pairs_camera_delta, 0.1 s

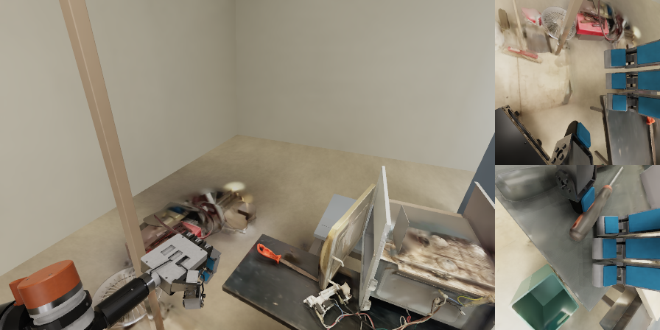R 689 497 522, -3 90 44, -17 42 -89, 8, tips -98 -70 133, -89 -96 125, -56 -99 109, -31 -114 104. L -127 327 619, -9 88 47, 4 -47 88, 41, tips -100 64 136, -102 120 137, -74 133 135, -44 142 127. Base. Camera 675, 1 -90 -43

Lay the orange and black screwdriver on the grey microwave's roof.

R: position x=+0 y=-3 z=-1 grip=-1 thumb thumb_x=+0 thumb_y=+0 thumb_z=+0 index index_x=+0 index_y=+0 index_z=+0 middle middle_x=+0 middle_y=+0 middle_z=+0 | L: position x=+0 y=+0 z=+0 thumb thumb_x=+0 thumb_y=+0 thumb_z=+0 index index_x=+0 index_y=+0 index_z=+0 middle middle_x=+0 middle_y=-1 middle_z=+0 ring ring_x=+0 ring_y=-1 ring_z=+0 | base forward=+0 left=+0 turn_left=+0.0
